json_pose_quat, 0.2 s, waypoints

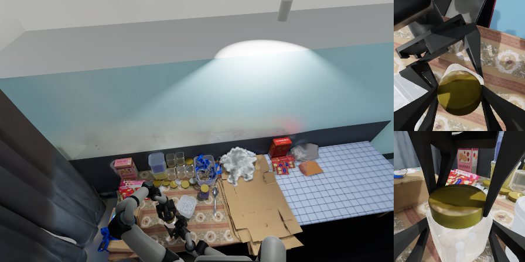R 319 260 78, 63 77 -7, 77 -63 -1, 75. L 323 262 120, -41 -17 -90, -39 92 0, 56. Camera -80 65 1283, 68 3 -73, 1 -100 -3
{"right": {"position": [0.319, 0.260, 0.078], "rotation": [0.295, -0.664, -0.309, -0.613], "gripper": 0.075}, "left": {"position": [0.323, 0.262, 0.120], "rotation": [0.222, 0.193, -0.955, 0.044], "gripper": 0.056}}

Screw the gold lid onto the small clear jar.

{"right": {"position": [0.318, 0.258, 0.073], "rotation": [0.294, -0.664, -0.314, -0.611], "gripper": 0.050}, "left": {"position": [0.318, 0.260, 0.117], "rotation": [0.233, 0.054, -0.971, 0.011], "gripper": 0.052}}
